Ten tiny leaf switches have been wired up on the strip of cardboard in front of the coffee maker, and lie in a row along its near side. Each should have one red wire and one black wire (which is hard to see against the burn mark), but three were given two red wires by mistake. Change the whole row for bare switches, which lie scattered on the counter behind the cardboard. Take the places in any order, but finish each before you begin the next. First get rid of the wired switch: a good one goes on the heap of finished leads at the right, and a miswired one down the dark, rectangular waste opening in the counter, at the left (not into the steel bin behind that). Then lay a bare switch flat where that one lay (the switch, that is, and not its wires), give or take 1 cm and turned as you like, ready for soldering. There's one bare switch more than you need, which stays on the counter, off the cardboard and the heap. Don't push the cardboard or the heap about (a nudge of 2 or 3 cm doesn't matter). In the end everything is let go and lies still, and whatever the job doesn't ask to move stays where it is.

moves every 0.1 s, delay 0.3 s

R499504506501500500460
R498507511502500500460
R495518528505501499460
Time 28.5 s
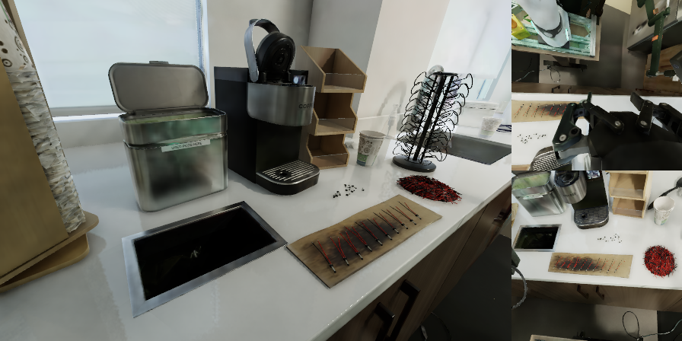C525 R552508296494593464424473441088e652436250

R493527543508501499460
R490541564511502498460
R488551578513502497465
R486558588515503496474
R484561592515503496483
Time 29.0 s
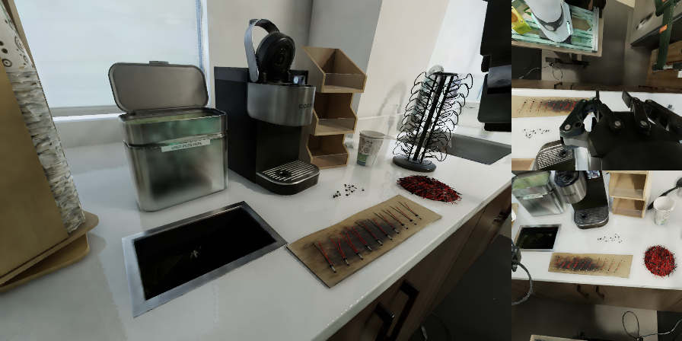C525 R550513305494595471423477441047e648435254

R483561589515502495492
R483558585515502495500
R483548572512502496500
R484540560510503497500
R486526541507503498500
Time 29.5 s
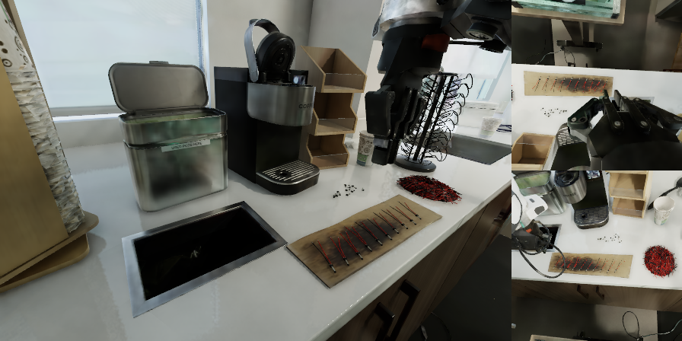C525 R547535337497599490419492442021e635433267

R489516527505502498500
R492506515503501499500
R494499509503501499500
R496497507
R497496506
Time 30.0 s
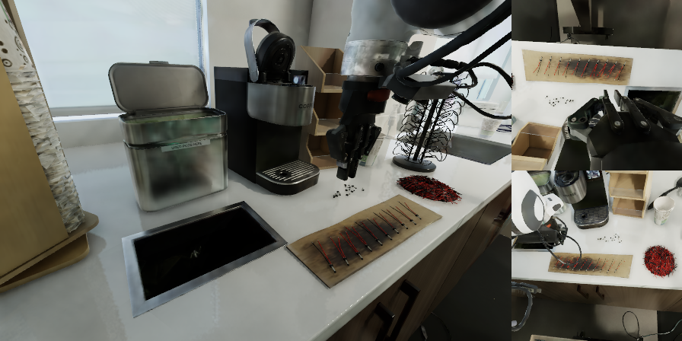C525 R543548351500600498418498443021e625434278

R498497506
R499497506
R499498505
R499499503
hold
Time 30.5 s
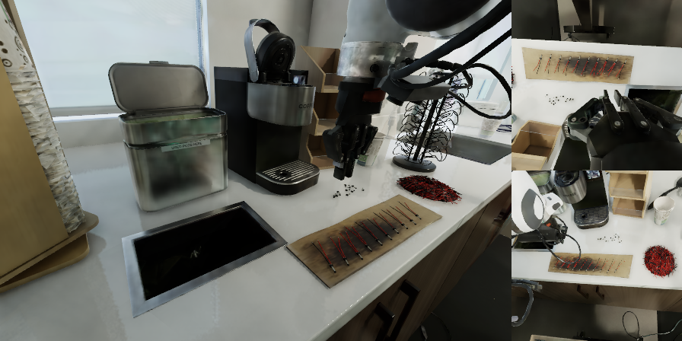C525 R543547352500600499418500443021e624434279

hold
hold
hold
hold
hold
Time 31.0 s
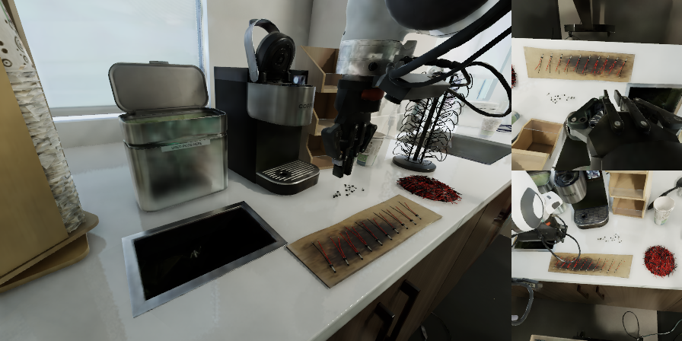C525 R542547353500600500417500444021e624434279

hold
R499503495500502500500
R498507489500505500500
R495517473500511500500
R494527459500516500500
R492540443500522500500
R492549432500526500500
R494553437499524501500
R497554447499520501500
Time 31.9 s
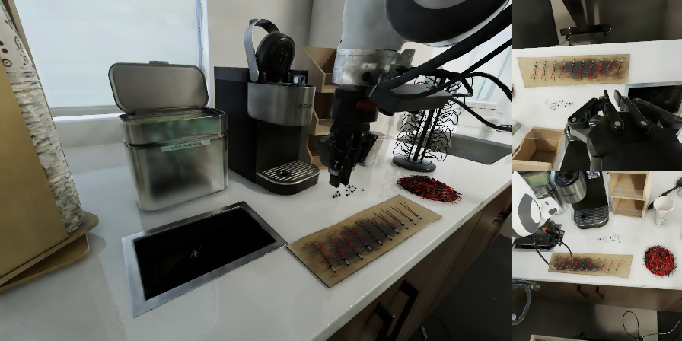C525 R539553345501600500410501456021e622434279

R502547467499514501500
R504540481499509500500
R505528492500505500500
R504518496
R503509497
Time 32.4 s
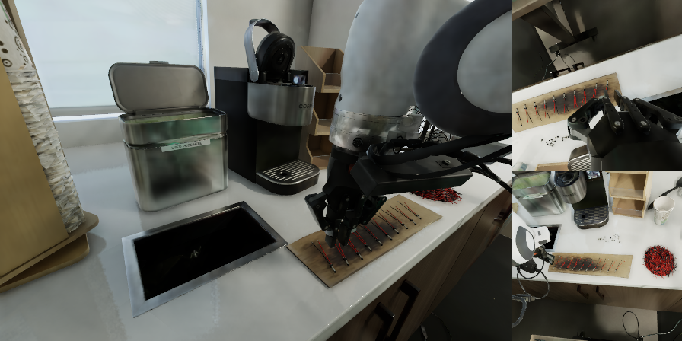C525 R536571327500600499402500478021e619435279

R504504497
R505501498
R505501497
R505501497
R505501497
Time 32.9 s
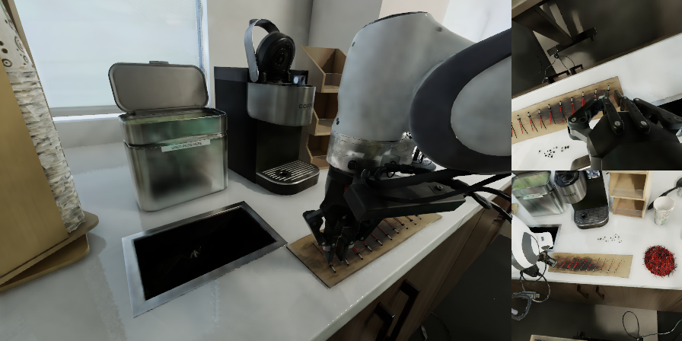C525 R536575327500600499402500480021e616436282

R505501497
R504500498
R503499499
R502498501
R502497501
R502497501
R501497500
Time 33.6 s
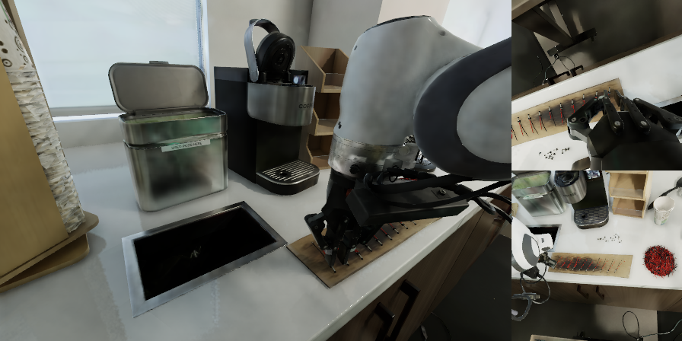C525 R537576326500600499402500480021e616436282

R501498500
hold
hold
hold
hold
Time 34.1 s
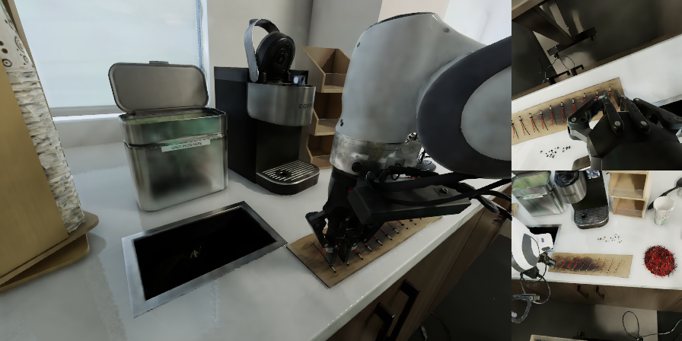C525 R537575327500600500402500480021e616436281

R499502499
R498504499
R498508499
R498512499
R497513500
R496514500
R495513501
R495511501
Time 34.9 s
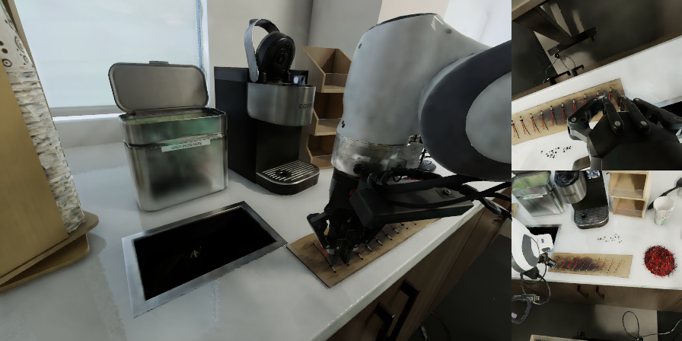C525 R538576326500600500402500480021e616436282

R495510501
R495509501
R495509501
R495509501
R495510501
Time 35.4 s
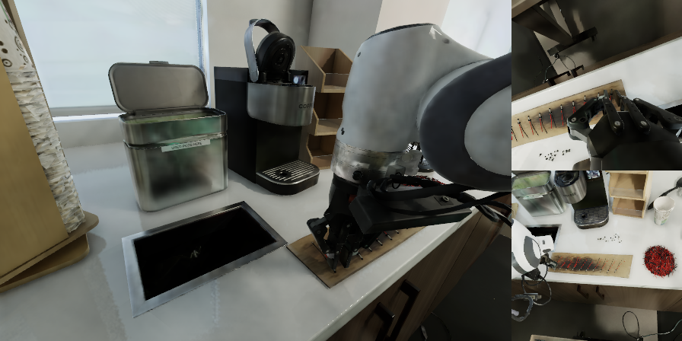C525 R538578326501600500402501480021e615436283

R495510501
R495510501
R495510501
R495509501
R495509501
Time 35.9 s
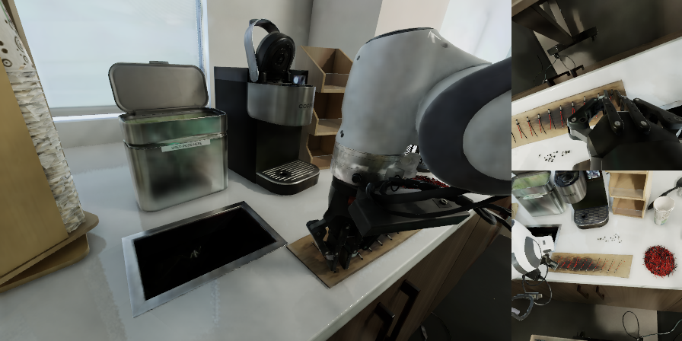C525 R538579326501600500402501480021e615437283

R495508501
R495508501
R495507501
R495507501
R496506501
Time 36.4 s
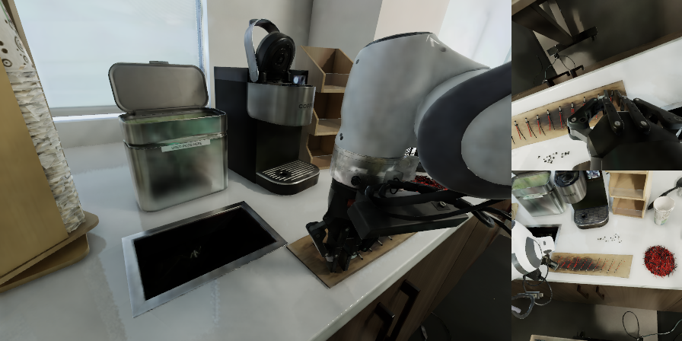C525 R538580326501600500402501480021e614437284

R496505501
R497504501
R497504501
R497503501
R496501501
R496501501
R497500501
R497500501
R497500501
R497500501
R497500501
R498500501
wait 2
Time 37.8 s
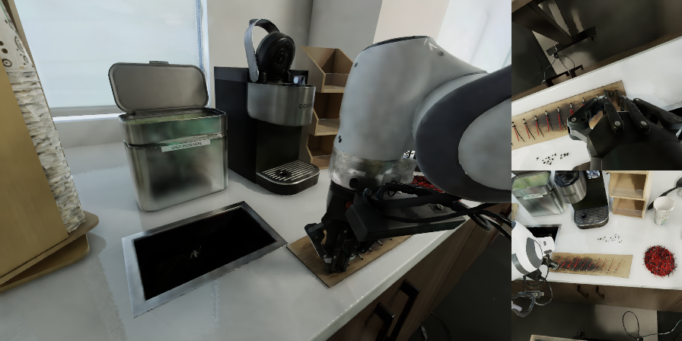C525 R537581326500600500402500480021e614437284

hold
hold
hold
R500500499499500500478
R500501499499500500478
R501500499499500500481
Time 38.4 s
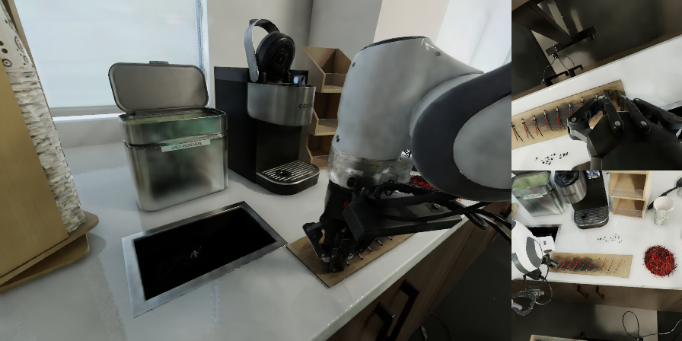C525 R536581326500600500402500480021e613437285

R500500498499500500491
R500495498499499500495
R500491498500499500495
R502478499500499499495
R503465500
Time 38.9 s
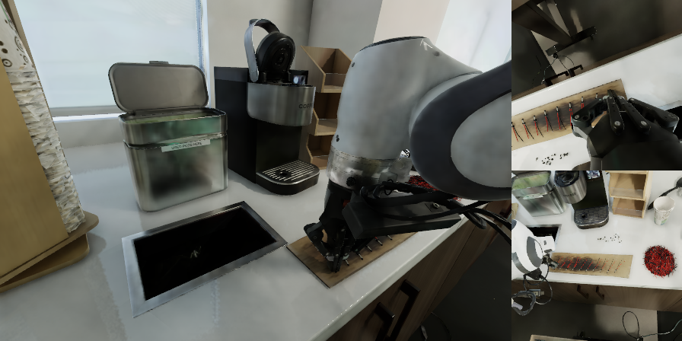C525 R536581327500600500402500481004e614437285

R513457507
R523453513
R541462525
R556472535
R572483544
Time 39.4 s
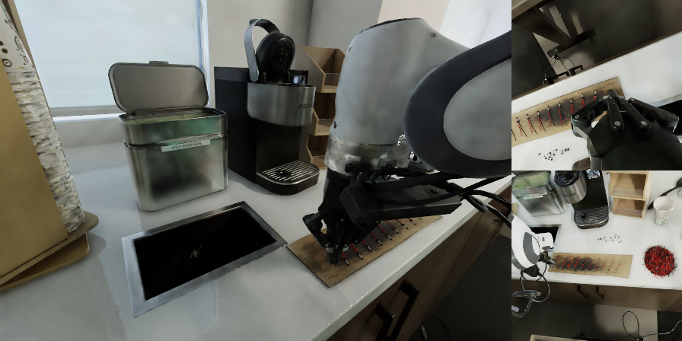C525 R537574328500600499402500481004e617436282

R581489548
R584492548
R583492547
R581492546
R580492546
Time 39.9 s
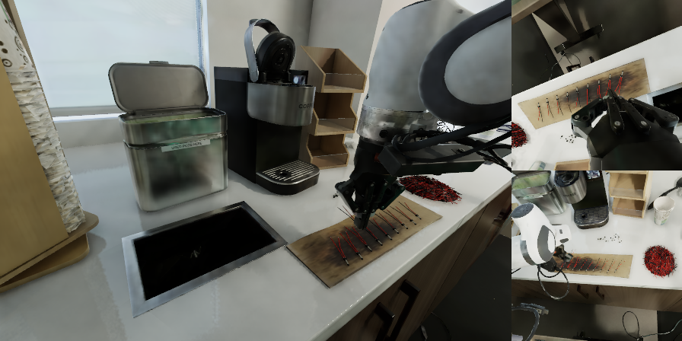C525 R558569346501600499402501481004e625434279

R579492547
R579492548
R578492550501497499495
R576492553501497499495
R576495554501497499495
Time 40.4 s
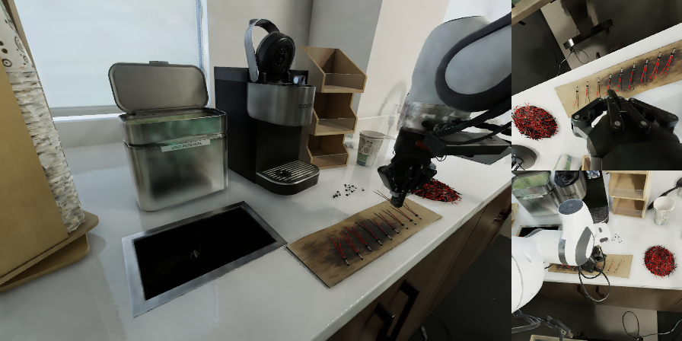C525 R587569365500600499402499482004e630434281

R575497556500497498495
R573499555499498498495
R571499555
R560502549
R551505543
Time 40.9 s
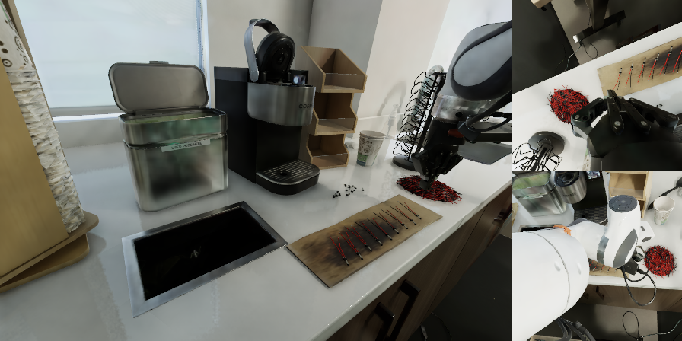C525 R616567385500600501402500482004e633435288

R535509531
R524512522
R512509513
R505506508
R502500505
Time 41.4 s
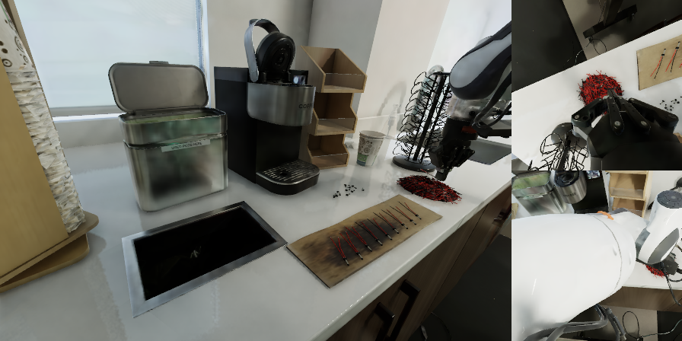C525 R635570399501600500402501482004e632439299

R501497503
R501495502
R501494502
R501495502
R501495501
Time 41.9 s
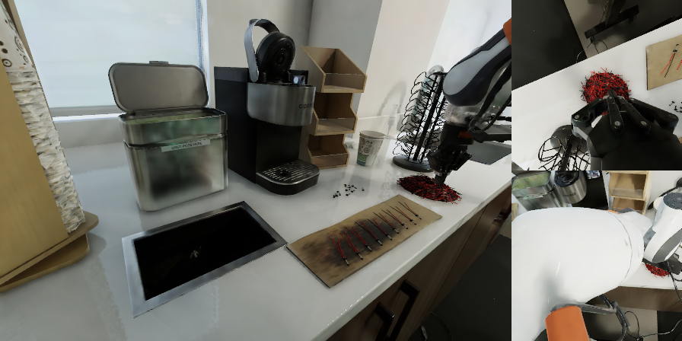C525 R636573401501600498402501481004e631441304

R501495501
R501496500
R500497499
R499497498
R499498498
R498498498
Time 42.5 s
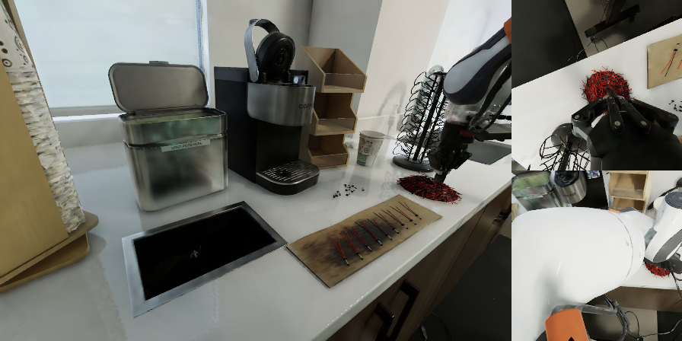C525 R637572402501600499402501480004e632441304

R498498497
R499498497
R499499497
R500500497
R500500498
R500501498
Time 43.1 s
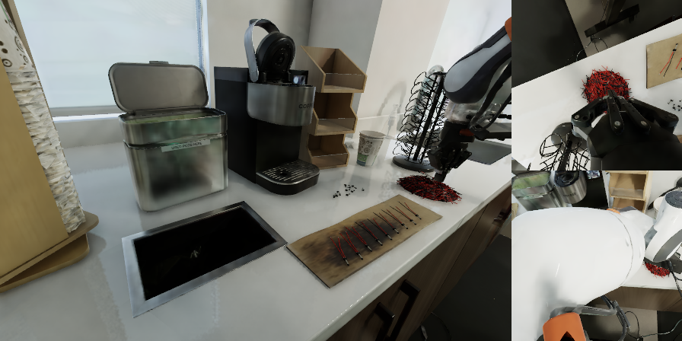C525 R637571402500600499402500480004e632441303

R500501498
hold
hold
hold
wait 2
R500500501501500500518
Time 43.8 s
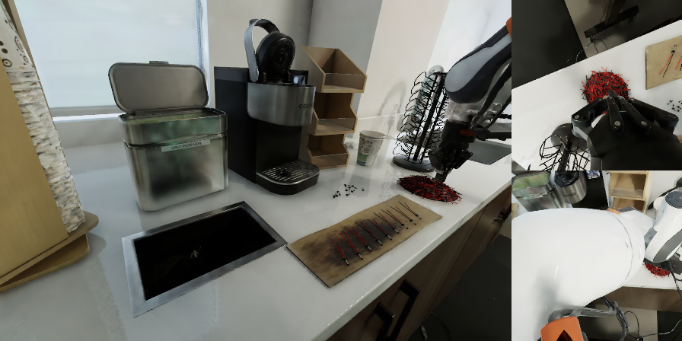C525 R637571401500600499402500480004e632441303

R500500501501500500518
R500497501501500500517
R500493501501500500509
R493493501
R487495501
R470497499500503500507
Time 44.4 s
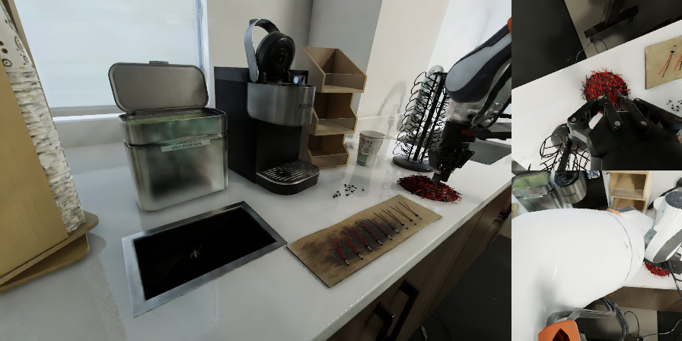C525 R636571401500600499402500480022e632440302

R456499499499505499507
R435500498499507499505
R422501498499508499500
R414502499499509499500
R413504502499509498500
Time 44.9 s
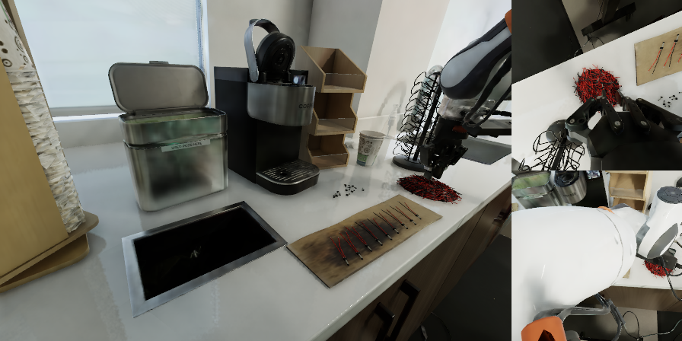C525 R625569401499600500402499483030e630440301

R423511505499509498500
R432519507499508497500
R451527509499507497500
R464532511499506497500
R480530513500504497500
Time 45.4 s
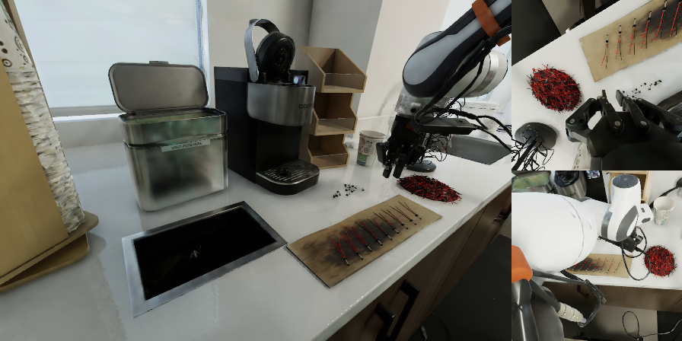C525 R593569398498600500400498491030e623441302

R490526515501503498500
R495519514
R496513513
R496508512
R496507511
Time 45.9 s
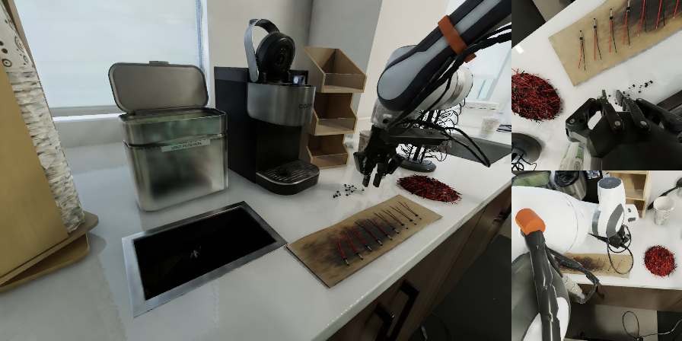C525 R585577398499600499400499494030e618444306

R497507511
R497507510
R497507509
R498506507
R499504504
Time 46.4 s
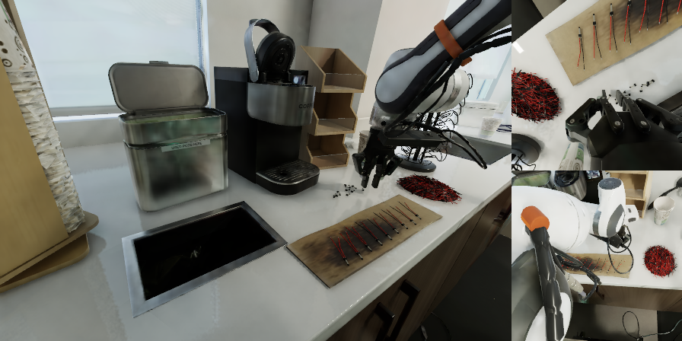C525 R585578399499600499400499495030e617445307

R500501502
hold
R502498499
R502498499
R502498498
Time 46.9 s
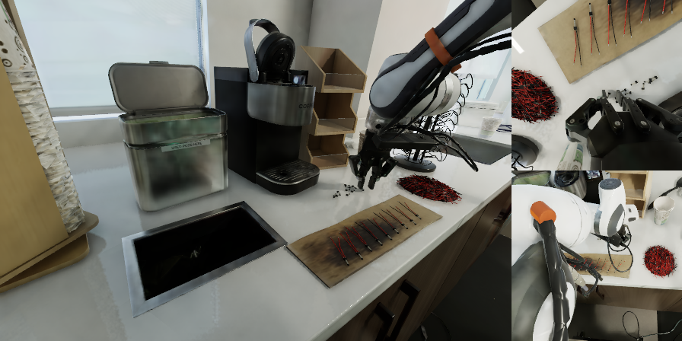C525 R584580401500600500400500496030e616447309

R501498498
R501498498
R501498498
R501498498
R501498498
R501498498
R501498498
R501498498
R501499498
R501500497
R501500497
R501500497
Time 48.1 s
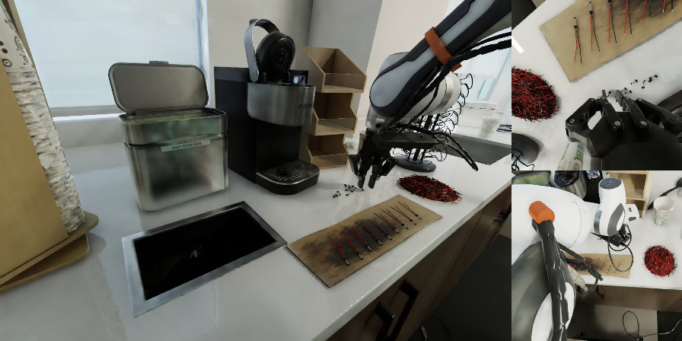C525 R584579402500600500400500496030e616447309

R501500498
hold
hold
hold
hold
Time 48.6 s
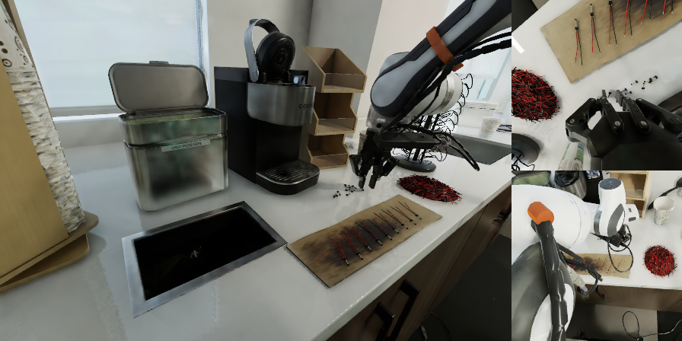C525 R584579401500600500400500496030e616446309

R500501499500500500491
R500502498500500500491
R500505498500500500493
R500506499
R499506500
R499506502
R498506503
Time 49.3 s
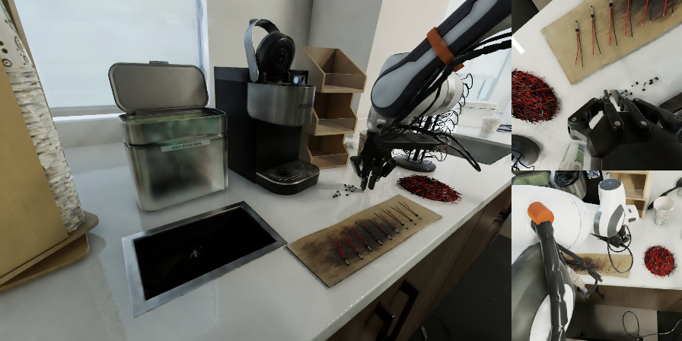C525 R584580400500600499400500496020e616446309

R498506504
R498506504
R498507504
R498507505
R497507505
R497507506
R497508506
R497508506
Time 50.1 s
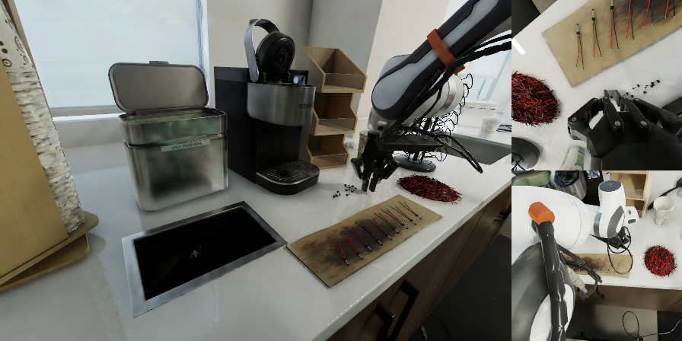C525 R585581399501600499400501496020e616446309

R497509506
R497509506
R497510506
R497509506
R497509507
R497508507
R497508507
R497508506
R497506505
R497503504
R497502503
R497502502
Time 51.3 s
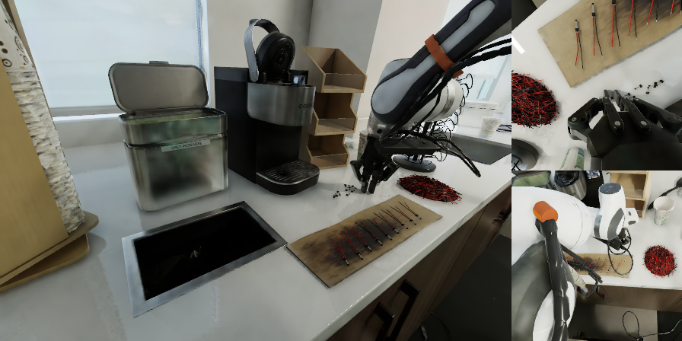C525 R585582400501600500400501496020e616447310

R498502501
R498501500
hold
R499500500
R499500499
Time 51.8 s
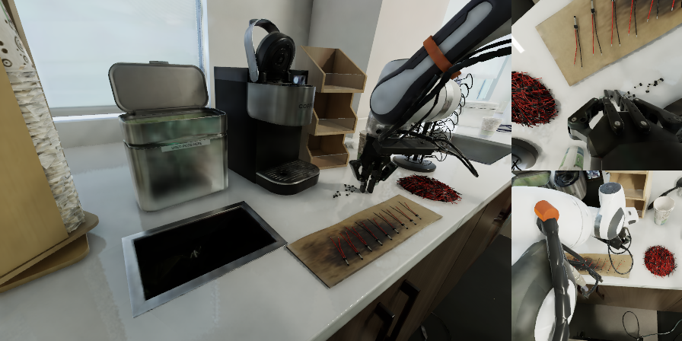C525 R584582401500600500400500496020e616447310

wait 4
R499500499499500500479
R499500499499500500479
R500500499499500500482
R503497498499500500491
R503492498499500500494
R503488498499500500494
R502478496499500500494
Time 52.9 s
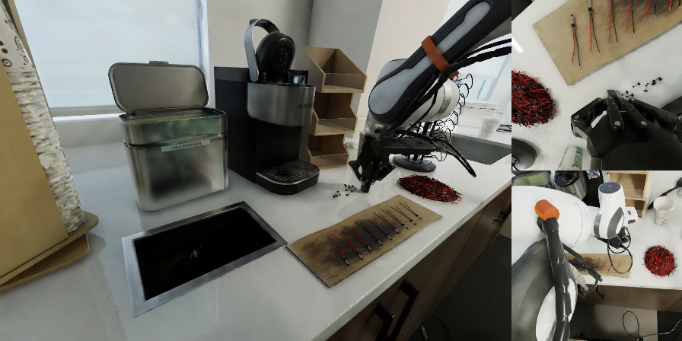C525 R583582401500600501400500496006e615447310

R501468494
R495467482
R489469470
R478475450
R472482433
R466486419499500498494
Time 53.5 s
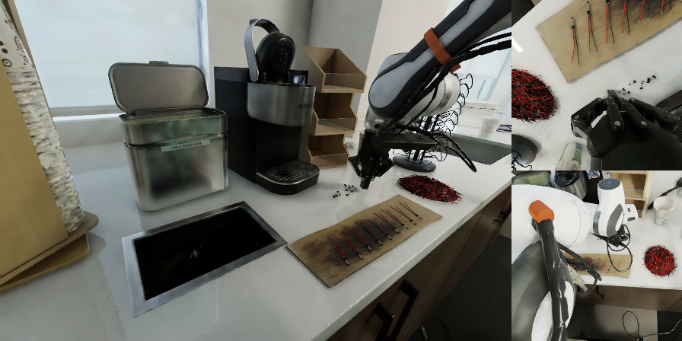C525 R581578400499600500400499495006e616446307

R465486413
R464486412
R465486413503501499494
R467487414504501500494
R467488416504501500494
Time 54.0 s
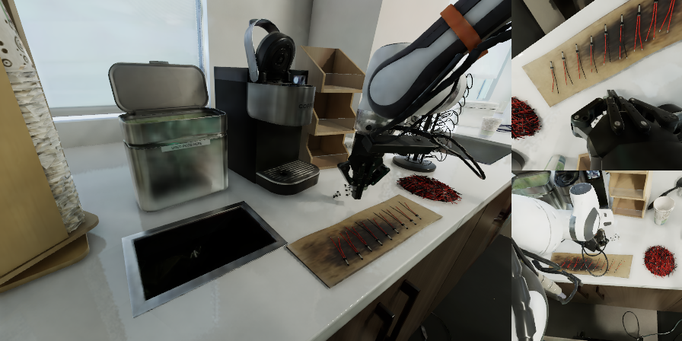C525 R564577375500600496400500494006e616441298

R468488417503501500494
R468489419503501500494
R471491427504501500494
R474494435504502500494
R483499451504502500494
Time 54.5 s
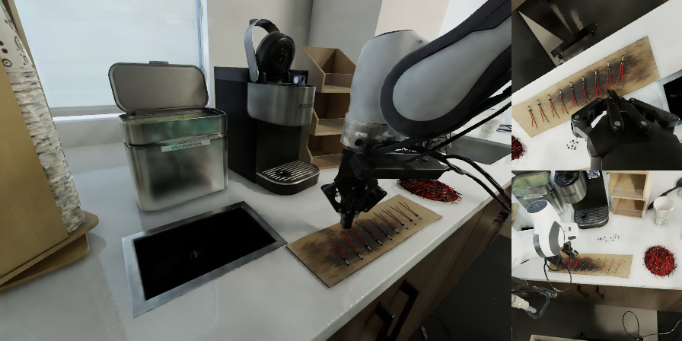C525 R546576344500600496400500492006e616437287

R490504464504502500494
R499506481503502500494
R504508492503502499494
R506507499503502499494
R506506502503502499494
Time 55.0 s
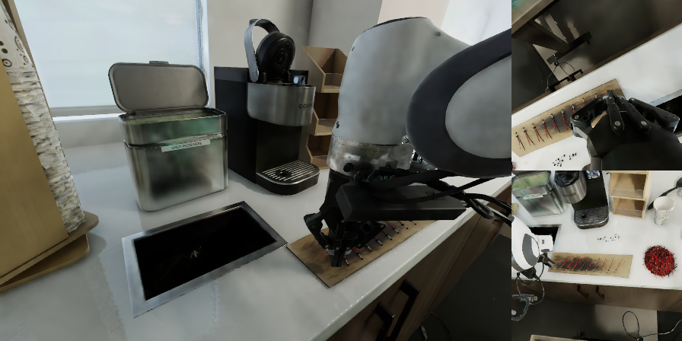C525 R536577324500600497400499492006e615436282

R505504502503501500494
R505502502
R505500502
R506498502
R506498502
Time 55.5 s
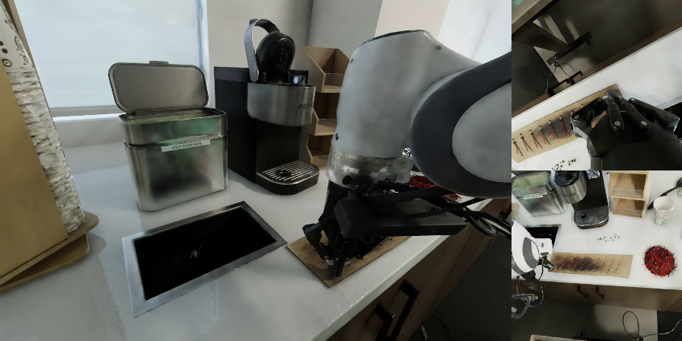C525 R536580323500600497400500493006e613437283

R506497502
R506497501
R505496501
R505496500
R504496500
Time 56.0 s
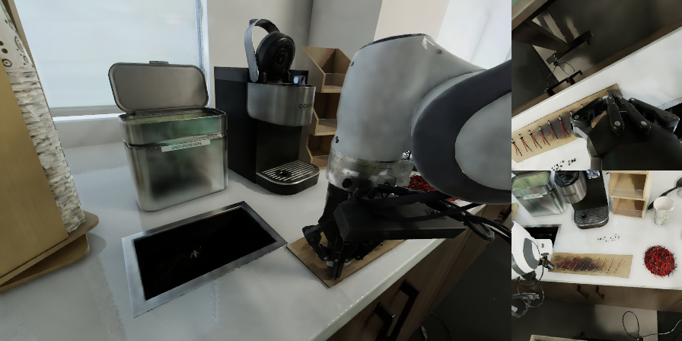C525 R536581323500600499400500493005e613437283

R503496501
R501497501
hold
hold
hold
